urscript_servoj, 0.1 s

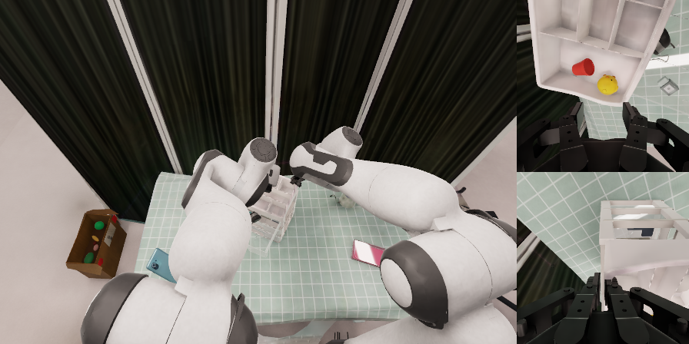R joints 8 2 4 -130 34 145 60, 561 -81 248, 22 37 -90, -88 48 -1, 5. L joints 36 -15 -54 -137 11 144 30, 523 113 286, 36 21 -91, -92 25 -30, 46. Camera -45 71 1073, 62 -2 -79, -3 -100 0
servoj([0.1474, 0.0325, 0.0773, -2.2756, 0.5932, 2.5375, 1.0543]) # right
rq_move(240) # right
servoj([0.6210, -0.2560, -0.9454, -2.3947, 0.1942, 2.5153, 0.5285]) # left
rq_move(116) # left

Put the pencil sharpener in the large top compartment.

servoj([0.1477, 0.0341, 0.0763, -2.2821, 0.5848, 2.5412, 1.0783]) # right
rq_move(255) # right
servoj([0.4930, -0.2808, -0.8063, -2.4814, 0.0635, 2.5134, 0.8485]) # left
